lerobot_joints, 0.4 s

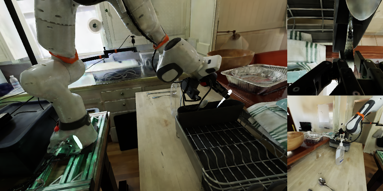R joints -21 23 23 -132 22 200 -26, 682 -36 200, 70 -2 -72, 3 100 1, 20. Camera 288 -562 514, 5 90 -44, 99 -11 -10
{"j1.pos": -21.1, "j2.pos": 22.7, "j3.pos": 22.9, "j4.pos": -131.8, "j5.pos": 22.3, "j6.pos": 199.6, "j7.pos": -26.2, "grip.pos": 23}

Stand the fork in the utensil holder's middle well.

{"j1.pos": -22.8, "j2.pos": 21.9, "j3.pos": 24.3, "j4.pos": -133.0, "j5.pos": 21.7, "j6.pos": 200.3, "j7.pos": -26.5, "grip.pos": 0}
